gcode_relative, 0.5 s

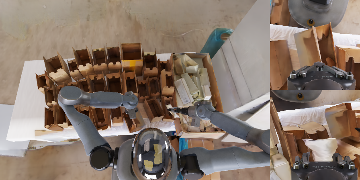R 347 -190 297, 24 50 -83, -5 86 50, 59. L 326 100 198, 0 -1 -100, -25 97 -1, 0. Camera 4 54 1440, 39 3 -92, 7 -100 0

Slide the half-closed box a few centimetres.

T1 G91 G1 X0.2 Y31.4 Z1.1 A4.3 B0.3 C-0.5 S52.1
T2 G91 G1 X6.9 Y-12.8 Z-34.3 A0.0 B0.1 C0.0 S0.0
